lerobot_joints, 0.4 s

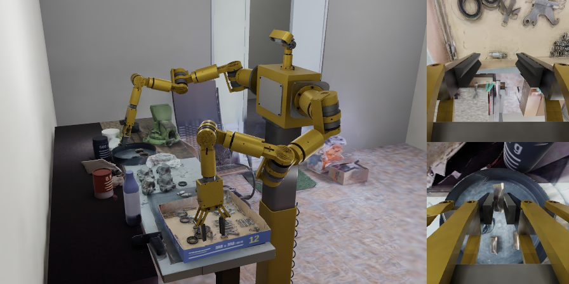R joints -21 52 62 -42 39 88 2, 706 -475 86, 31 0 -95, 1 -100 0, 15. L joints 13 51 -34 -54 -67 109 64, 527 545 74, -7 -1 -100, -100 -3 7, 59. Camera 936 1678 869, -32 -88 -34, -94 34 0
{"right_j1.pos": -21.2, "right_j2.pos": 51.8, "right_j3.pos": 62.0, "right_j4.pos": -41.9, "right_j5.pos": 39.1, "right_j6.pos": 87.7, "right_j7.pos": 1.6, "right_grip.pos": 16, "left_j1.pos": 12.6, "left_j2.pos": 50.7, "left_j3.pos": -34.4, "left_j4.pos": -54.0, "left_j5.pos": -66.7, "left_j6.pos": 108.6, "left_j7.pos": 63.9, "left_grip.pos": 65}

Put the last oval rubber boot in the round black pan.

{"right_j1.pos": -24.5, "right_j2.pos": 52.0, "right_j3.pos": 62.2, "right_j4.pos": -41.4, "right_j5.pos": 39.6, "right_j6.pos": 84.1, "right_j7.pos": 1.6, "right_grip.pos": 11, "left_j1.pos": 16.8, "left_j2.pos": 50.4, "left_j3.pos": -34.3, "left_j4.pos": -55.2, "left_j5.pos": -66.1, "left_j6.pos": 105.2, "left_j7.pos": 65.0, "left_grip.pos": 66}
